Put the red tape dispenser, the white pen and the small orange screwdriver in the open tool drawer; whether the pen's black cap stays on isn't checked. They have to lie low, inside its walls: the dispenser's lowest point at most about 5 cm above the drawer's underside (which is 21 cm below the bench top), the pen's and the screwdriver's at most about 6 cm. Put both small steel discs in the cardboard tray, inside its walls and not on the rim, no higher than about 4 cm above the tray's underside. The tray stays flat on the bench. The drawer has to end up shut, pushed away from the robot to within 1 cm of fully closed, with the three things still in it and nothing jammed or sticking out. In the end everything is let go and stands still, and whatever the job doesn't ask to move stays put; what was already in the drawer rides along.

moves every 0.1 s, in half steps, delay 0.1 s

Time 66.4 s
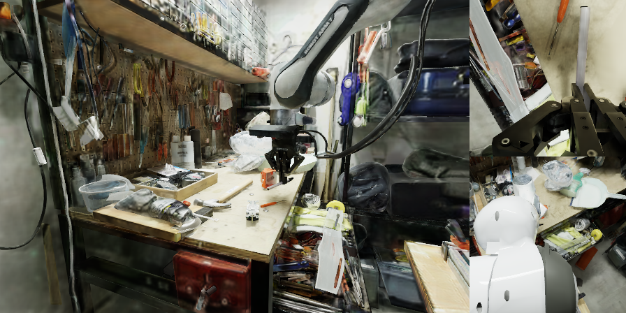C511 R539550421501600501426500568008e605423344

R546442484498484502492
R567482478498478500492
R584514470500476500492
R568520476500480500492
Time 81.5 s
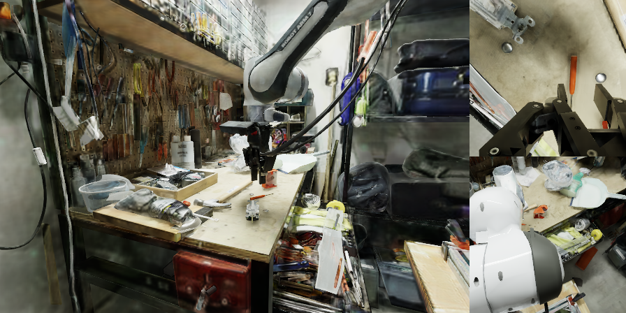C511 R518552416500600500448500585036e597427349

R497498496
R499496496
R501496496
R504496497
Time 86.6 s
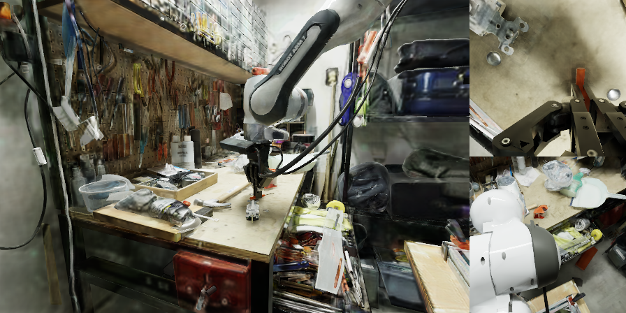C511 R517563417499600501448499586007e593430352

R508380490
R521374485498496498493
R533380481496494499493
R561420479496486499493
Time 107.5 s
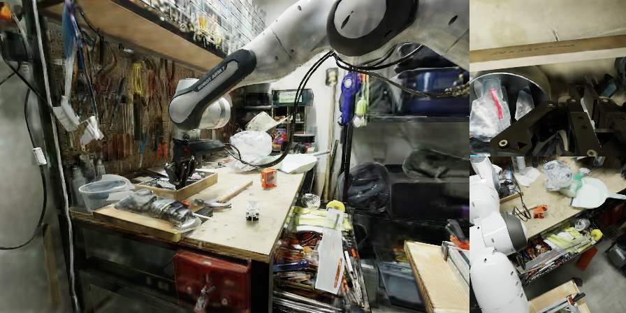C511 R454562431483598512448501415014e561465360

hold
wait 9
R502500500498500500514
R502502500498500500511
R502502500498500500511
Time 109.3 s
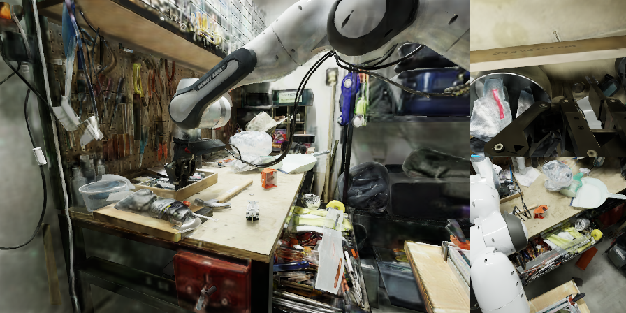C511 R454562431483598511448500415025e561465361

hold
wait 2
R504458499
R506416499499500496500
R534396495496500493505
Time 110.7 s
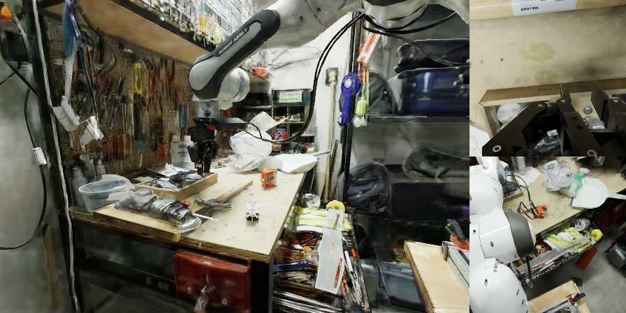C511 R478548428494600503449499414030e574446357

R597502494499502496500
R593502495499502496500
R593502497
R589502498502502498500
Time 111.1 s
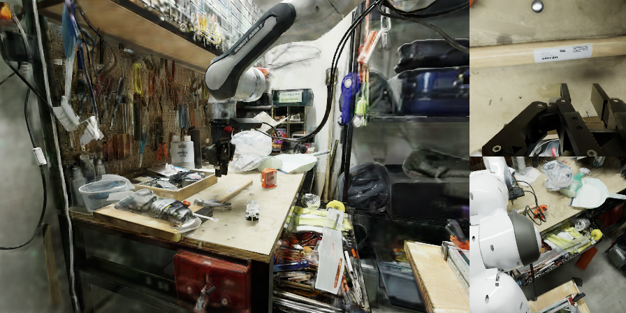C511 R493550426498600500448499414030e580439355

R584502499502502498500
R560500502
R548502504
R539504508505500503500
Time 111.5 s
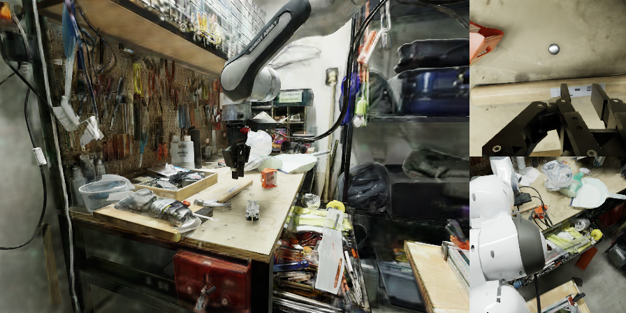C511 R505551424501600498448499414030e585435353

R535504509505500503500
R529504512505502505500
R523502514507502505500
R517500515507502505500
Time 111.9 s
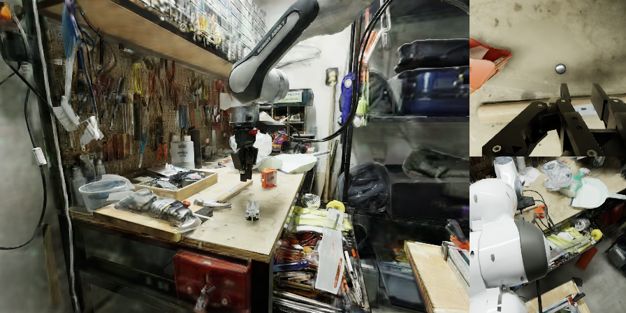C511 R510553423502600497449499414030e588433352

R513498516507502505500
R512496518507502505500
R512496518507502505500
R510496518507502505500
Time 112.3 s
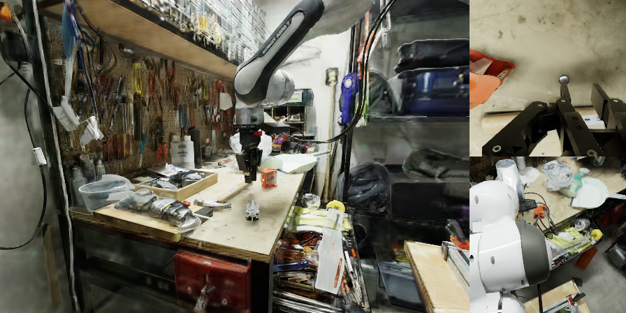C511 R514554422502600497448499414030e589432351

R504494520507502505500
R498494521507500505500
R494492522507500505500
R492492522507502505500
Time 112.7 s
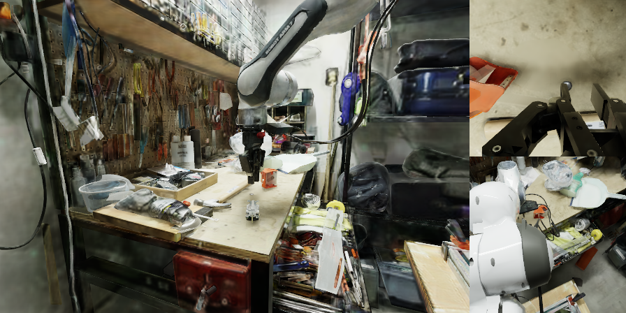C511 R515554422502600497449499414030e590431351

R490492522507502505500
R490492522507502505500
R494494520
R495496513
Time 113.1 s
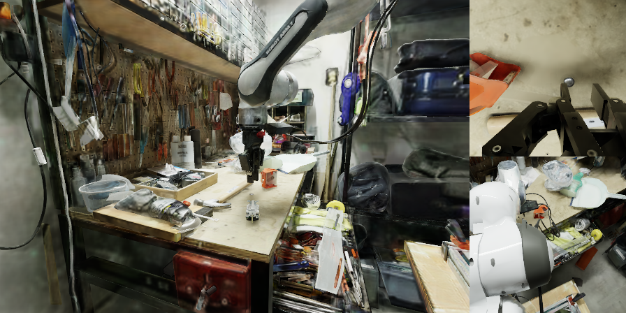C511 R514553424500600499448500415030e590431351

R497498507
R496500503
hold
hold
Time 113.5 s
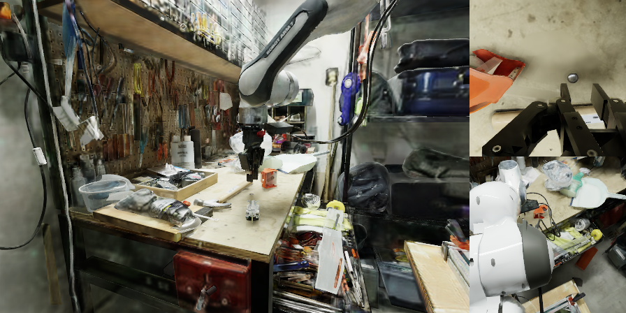C511 R514553425499600500448500415030e590431351

R496514501
R496530503
R498544502
R498552502
R498554502
R497548505
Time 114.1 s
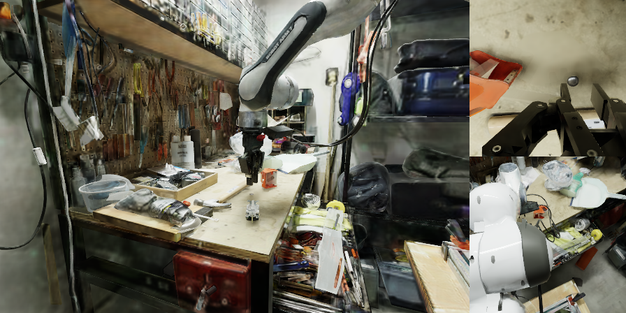C511 R514557425499600501448500415030e589432352

R497540505
R496534503
R496530503
R496528503
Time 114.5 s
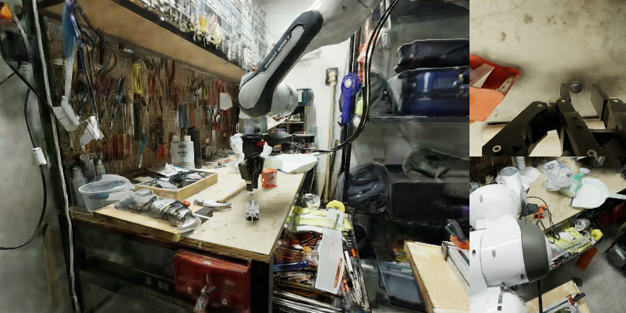C511 R514561425500600501448500415030e587434353

R496524503
R496522503
R496520501
R496520501
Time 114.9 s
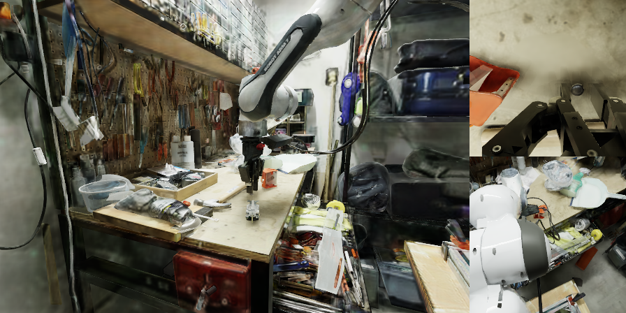C511 R514563425500600501448501415030e587434353

R496520501
R496520501
R496520501
R496518501
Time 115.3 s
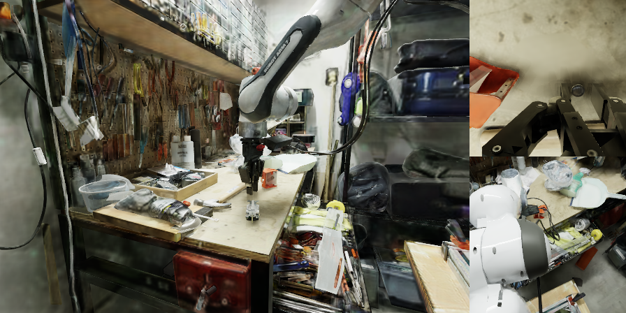C511 R514563425500600501448501415030e586435354

R496516501
R496514501
R496514501
R496514501
R496510501
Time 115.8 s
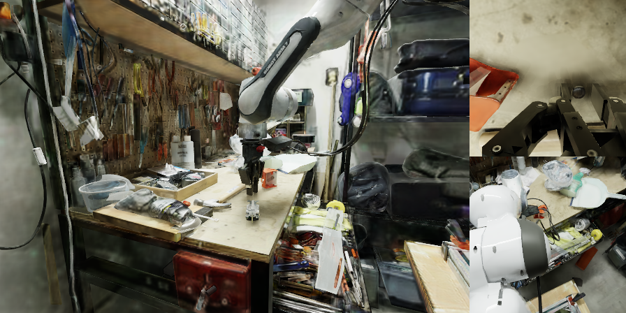C511 R514565425500600501448501414030e586435354

R496504501
R500500500
hold
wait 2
R500502500500500500470
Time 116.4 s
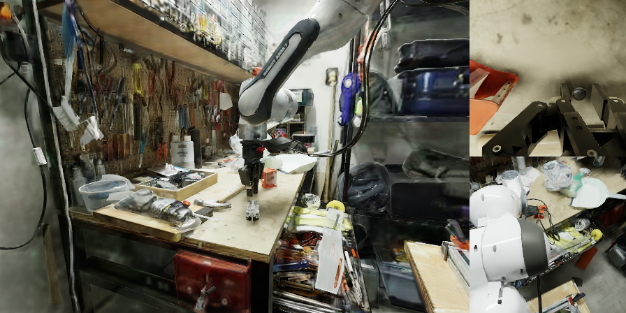C511 R514565425500600501448501414030e586435354

R500502500500500500470
R500504500500500500473
R502504500500500500483
R502504500500500500486
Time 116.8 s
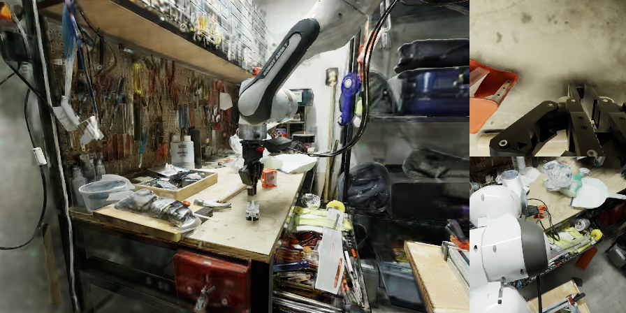C511 R514565425500600501448501415014e586435354

R502504500500500500486
R502504500500500500486
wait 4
R502504500
R502472500
R502438500
R498408500
R494380499
R467392499500500500490
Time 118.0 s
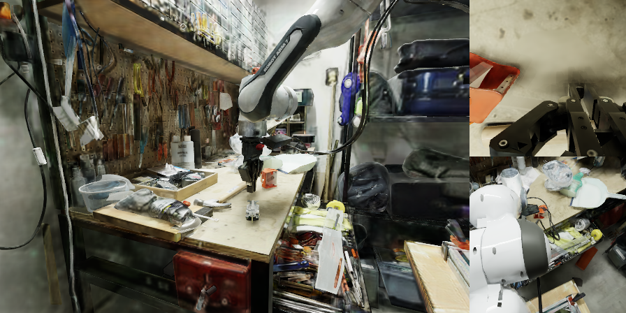C511 R513559426499600502448501415014e587434353

R440418498502500502490
R418446499503500504490
R436470497
R429482501500502502490
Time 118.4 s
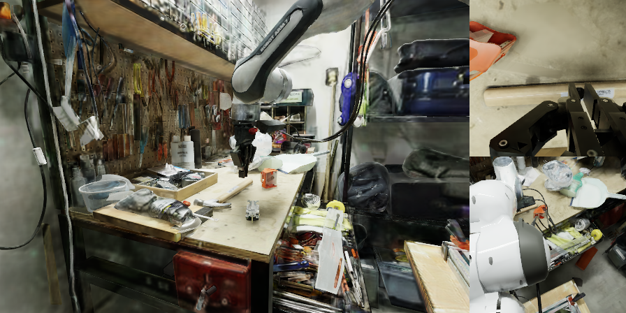C511 R504550426495600504450501414014e587433351

R422488506500504502490
R406486511501504504490
R424486510
R418486509500504502490
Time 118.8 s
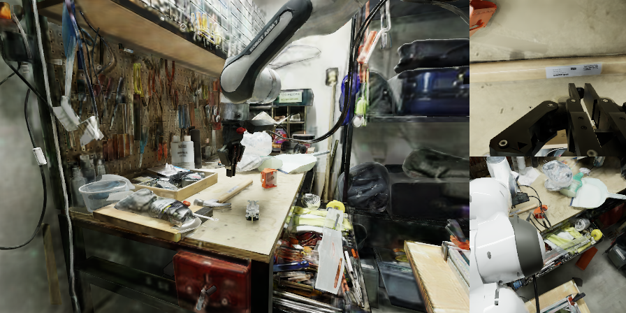C511 R494549426492600506450501414014e583436352

R412486510501504504490
R400484511501504504490
R422484508
R420486508500504502490
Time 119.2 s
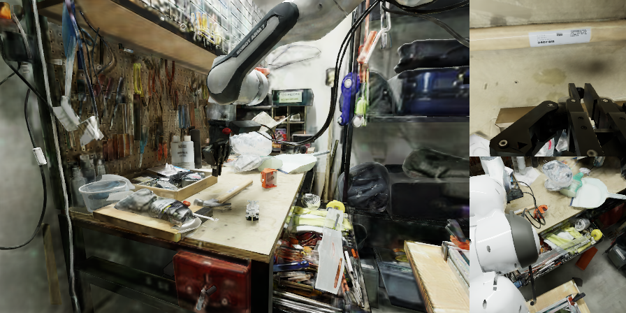C511 R482549427489599507450501413014e578441354

R414484510501504504490
R402482510501504504490
R424484508
R420490508501504504490
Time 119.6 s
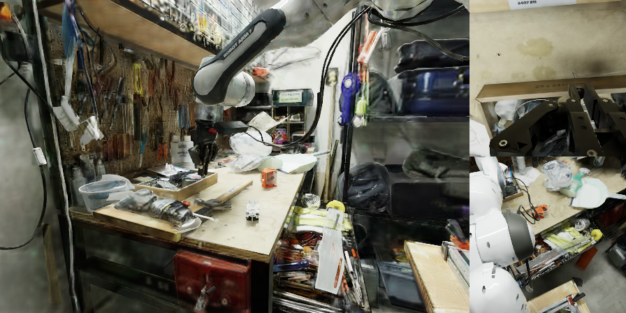C511 R471549428485598509450500413014e573446356

R415496512501506504490
R406498511501506506490
R424518510
R446534507
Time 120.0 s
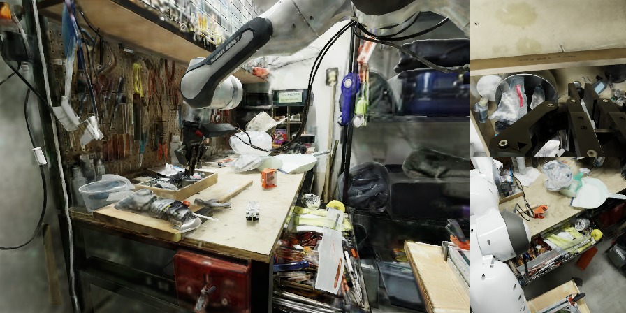C511 R460550429481598511449500414014e568453357

R467540507
R479524506
R483516506
R485508505
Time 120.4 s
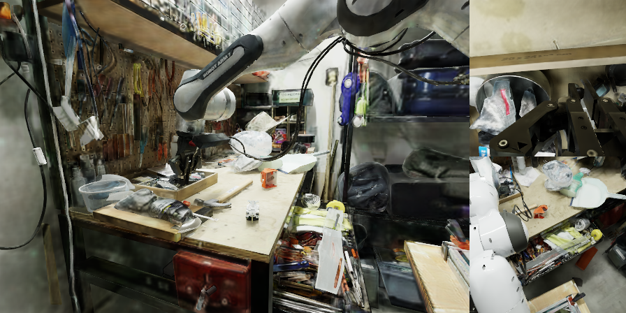C511 R458558429483598510449500414014e564459359

R487506505
R486506503
R486504503
R488504502
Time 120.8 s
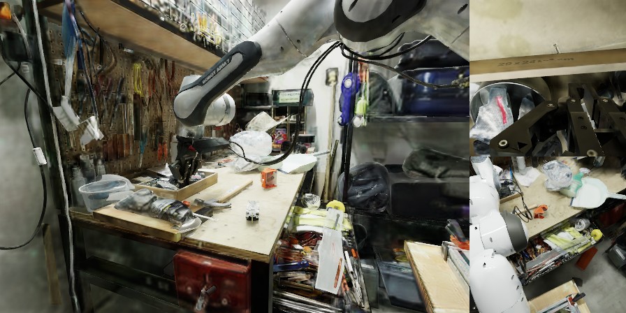C511 R457561429483598510449500414014e563460359

R488504502
R488504502
R488498502
R488492502
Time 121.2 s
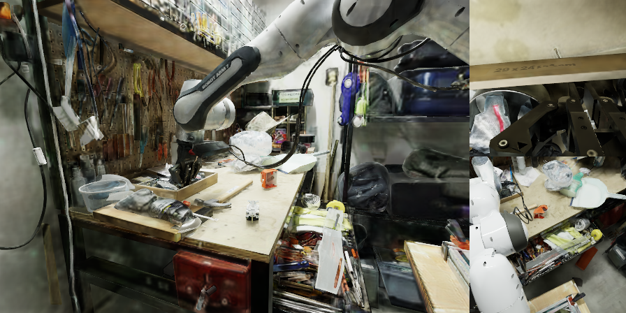C511 R457564429483598510449500414014e563462360

R488488502
R488488502
R490488502
R494492501
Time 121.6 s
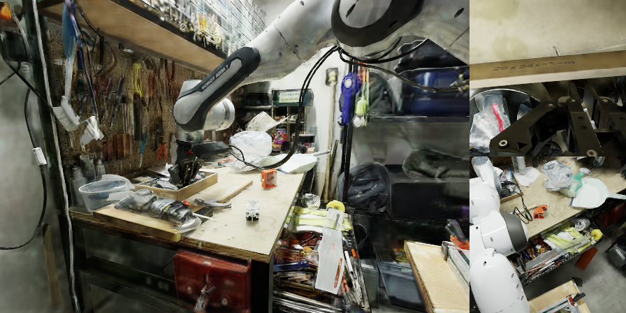C511 R456563430482598511448500415014e563462360

R498496500
hold
R504500499
R506500499
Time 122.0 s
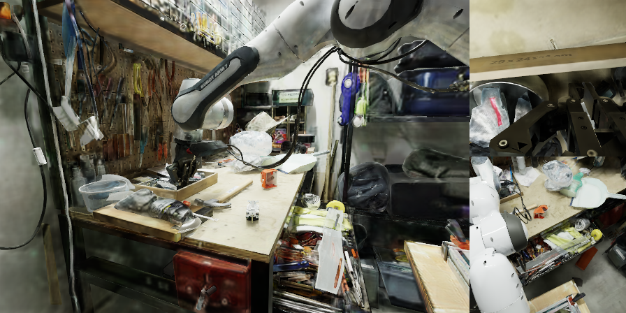C511 R455563430481598511447499415014e562462360

R504498499
R504498499
hold
hold
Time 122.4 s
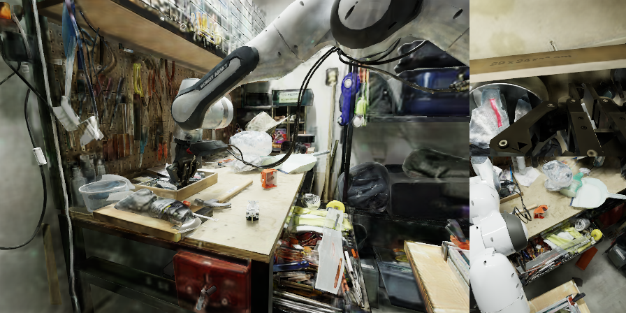C511 R456563429482598510448499415014e562463360

hold
R502500502502498500514
R502500500502498500511
R502500500502498500511
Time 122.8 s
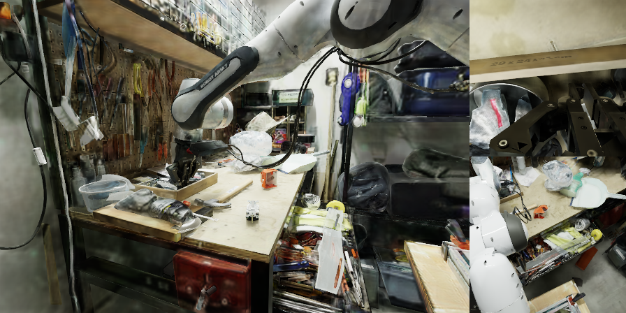C511 R456563429482598510447499415021e562463360

hold
hold
hold
hold
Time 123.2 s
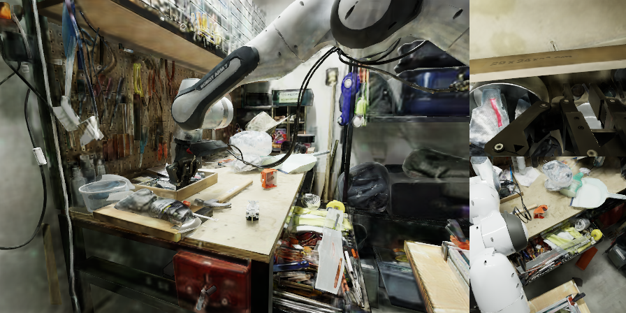C511 R456563430482598511448500415025e562463360

hold
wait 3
R502478500500516498500
R504456499498532498500
R506436499497546496500
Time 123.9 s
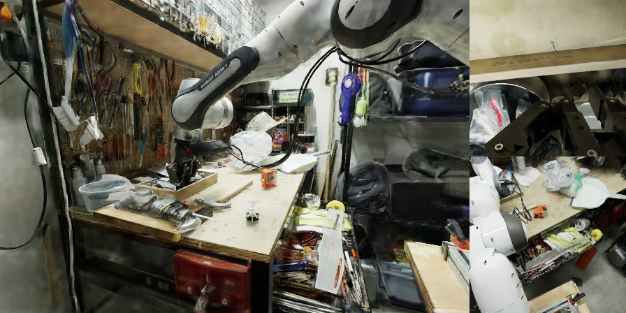C511 R456562430482598511444499417025e563462359

R507422496497554495500
R509418496497556495500
R509422496499556494500
R533434503497556495540
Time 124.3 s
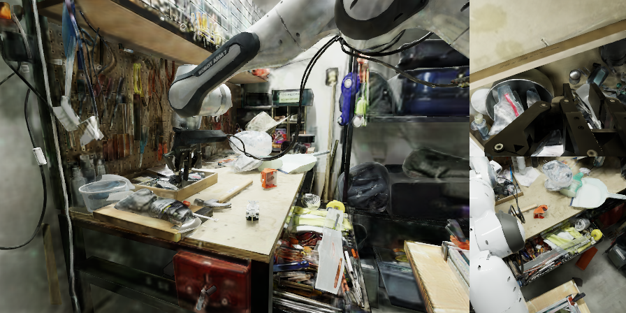C511 R457551430486598514424498435025e563458357

R555442511494554493540
R579462518492546493540
R596476519492538493540
R605488513491532496540
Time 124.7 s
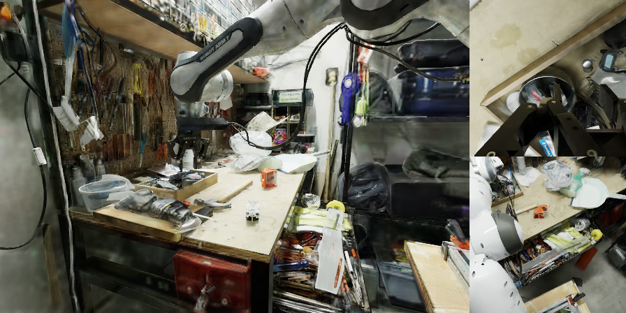C511 R464545434492598515411500454054e565454355

R584494499491524498534
R581492497490522500525
R583492497490522502515
R591492504490524502507
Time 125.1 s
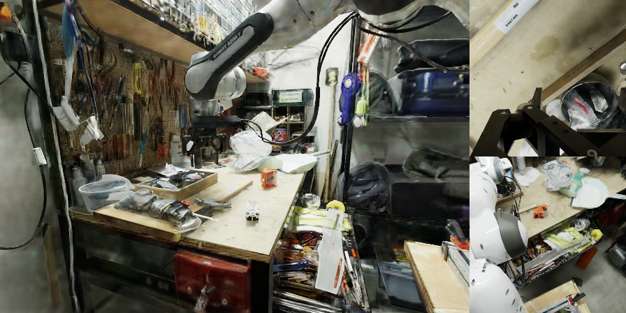C511 R477545437497599513407502463088e570449355

R571492499491520504500
R572490501491522504500
R574490503491524506500
R583492505491526506500
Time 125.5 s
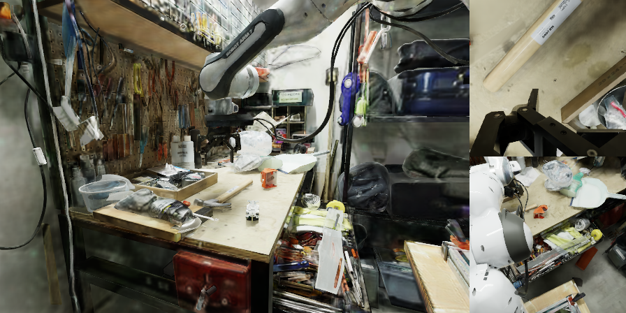C511 R489545440499599511404502472088e574444355

R566492503493520506500
R570490504493522506500
R572490503491524506500
R581490508491526506500
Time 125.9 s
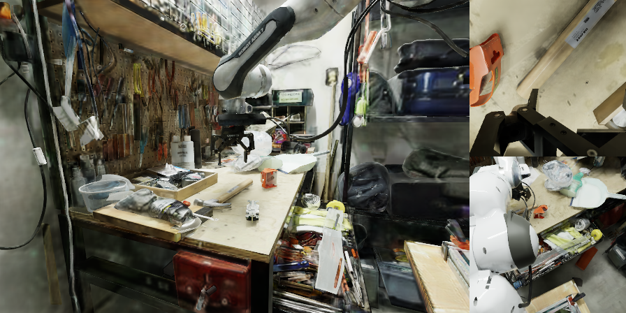C511 R501545443501600508402502481088e579440355

R562490505493522506500
R566490505493522506500
R568490504493524506500
R573490507493524506500
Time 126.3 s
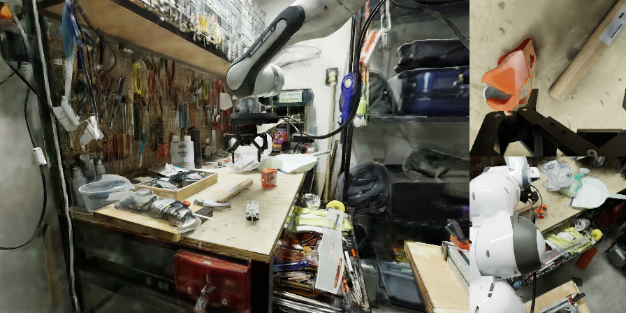C511 R513545445502600505400503490088e583437355

R560488506493522508500
R554488505493520508500
R544488503493518508500
R537488501495516507500
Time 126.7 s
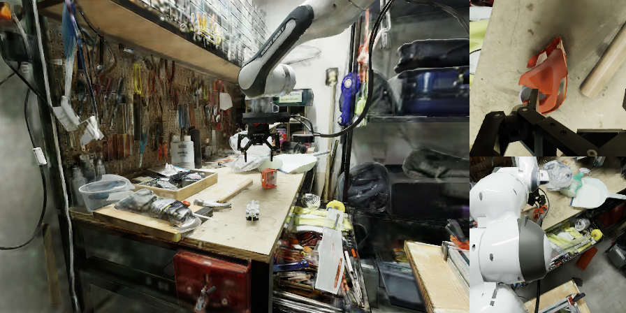C511 R523545448502600503400502498088e586435355

R531488500495516505500
R524488499495514505500
R518488498495512507500
R516488497495512507500
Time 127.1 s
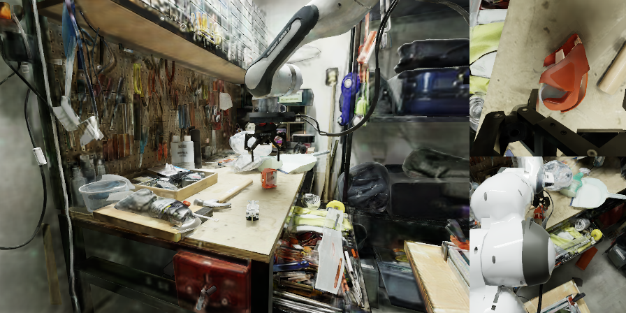C511 R529545449503600502400503503088e588434355

R514488497495512507500
R514488497497510505500
R514488497497510505500
R507488496497510505500
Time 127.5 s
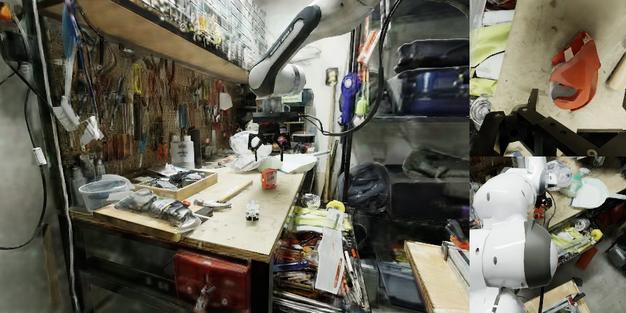C511 R532545450503600501400503505088e589434355

R503488495497508505500
R499488494497508507500
R496488493497506507500
R494486493497506507500
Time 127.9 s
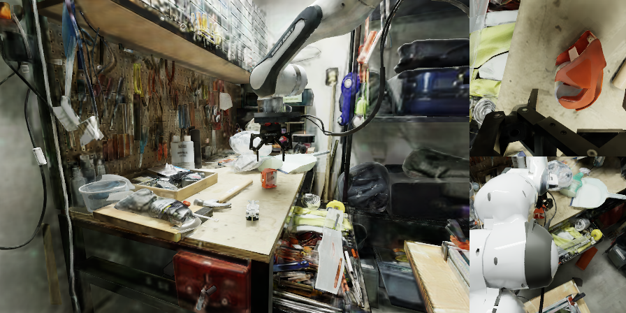C511 R533545450503600501400503506088e590433355

R495486495497506507500
R495488497499506504500
R497492496
R499496496
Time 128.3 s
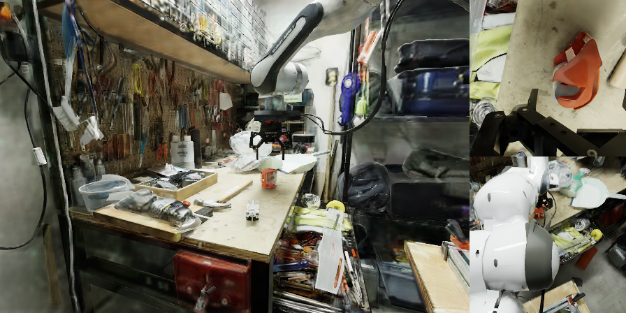C511 R532544450500600501400500509088e590433354

R499500496
hold
hold
hold
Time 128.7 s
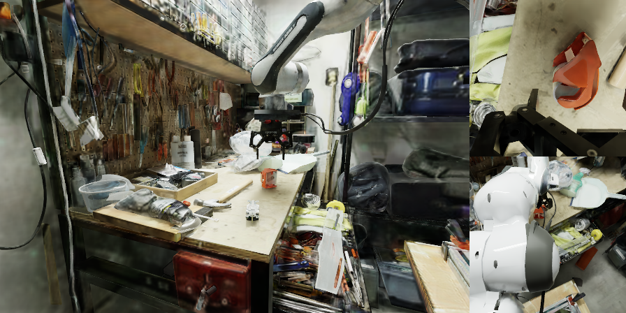C511 R532544449500600500400500509088e591432354

hold
hold
hold
hold
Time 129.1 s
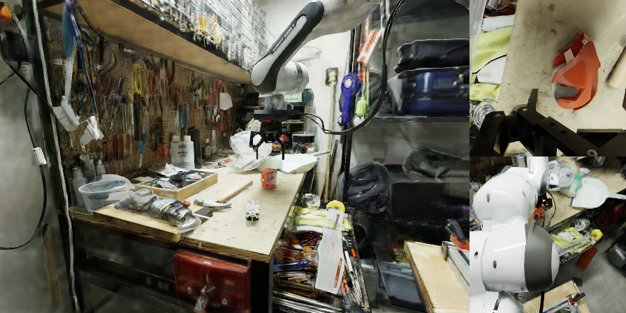C511 R532544449500600500400500510088e590433354

R498520500498498500500
R496534501
R496546501500496500500
R493546506500494500500
R490546510502494502500
R488540513502494502500
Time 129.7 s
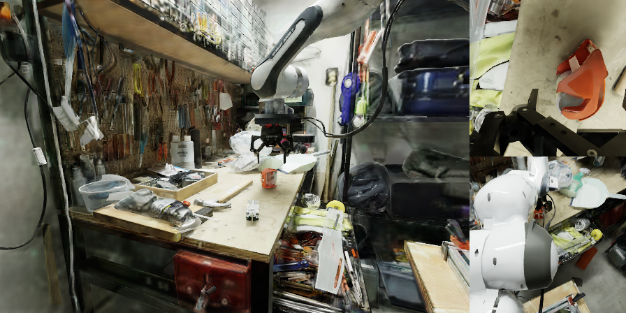C511 R533548447501600498401501510088e589433355

R488536513503494504500
R488532513505494503500
R489526515505492503500
R490528512503492504500
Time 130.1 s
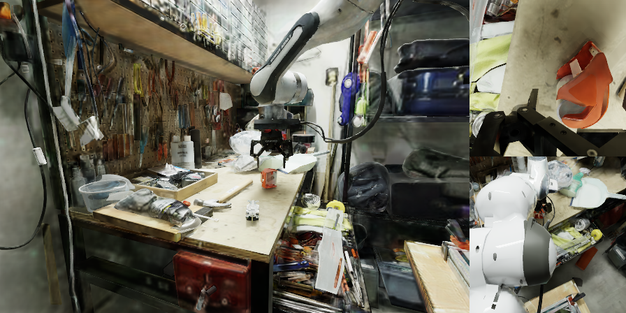C511 R533552447502600498401502510088e588435356

R490528512503494504500
R491524514503494504500
R491520514503494504500
R491516514503494504500
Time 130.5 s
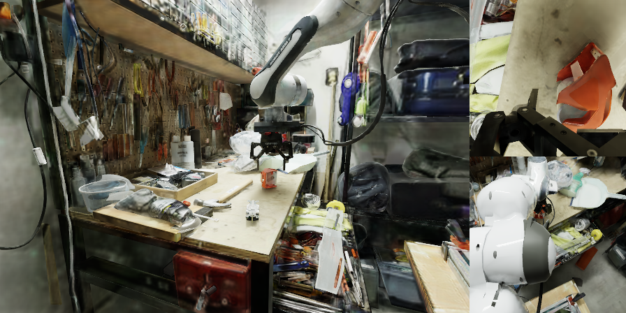C511 R533554447502600498401502510088e588435356

R489514515505494503500
R489514515505494503500
R491514514505494503500
R492512512502494502500
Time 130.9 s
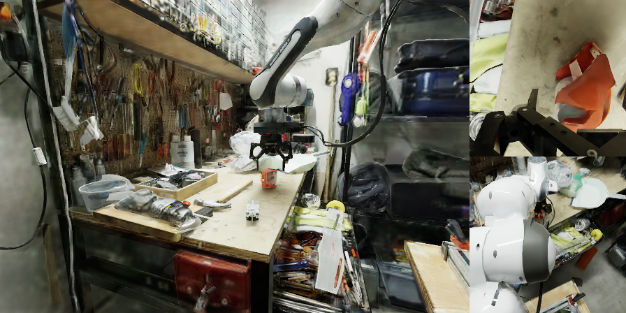C511 R532554448501600499400501509088e587436356

R496510509
R499504506
R499498506
R499496504
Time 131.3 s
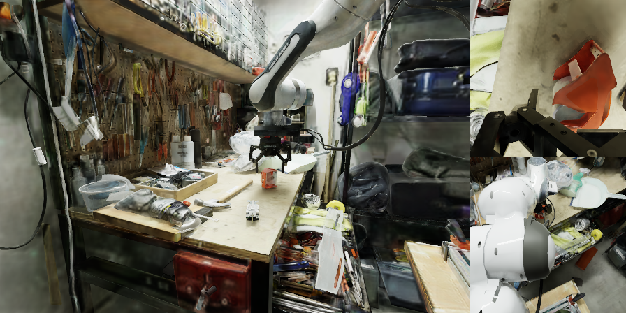C511 R532556449501600500400501507088e587436357

R496496503
R496496501
R496496501
hold
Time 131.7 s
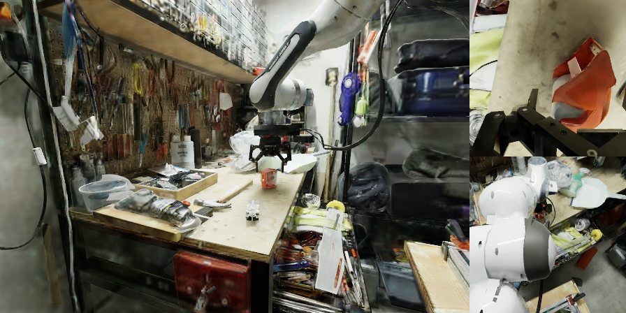C511 R531555449500600500400500507088e587436357

hold
hold
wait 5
R502500498498500500460
R502500500500500500460
